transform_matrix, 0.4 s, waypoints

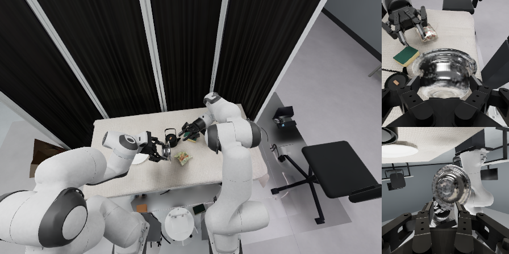R 465 -29 191, -61 79 -6, -79 -60 14, 36. L 362 81 203, 12 -73 -68, -98 -18 2, 83. Camera -81 -47 1133, 55 -3 -84, -2 -100 2
right matrix: -0.072 -0.789 -0.610 0.465 -0.134 -0.598 0.790 -0.029 -0.988 0.139 -0.063 0.191; gripper: 0.036
left matrix: 0.140 -0.983 0.118 0.362 -0.664 -0.182 -0.726 0.081 0.735 0.023 -0.678 0.203; gripper: 0.083

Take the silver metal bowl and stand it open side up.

right matrix: -0.103 -0.768 -0.633 0.466 -0.017 -0.635 0.773 -0.011 -0.995 0.090 0.052 0.190
left matrix: 0.082 -0.990 0.114 0.369 -0.568 -0.140 -0.811 0.053 0.819 0.002 -0.574 0.225; gripper: 0.060
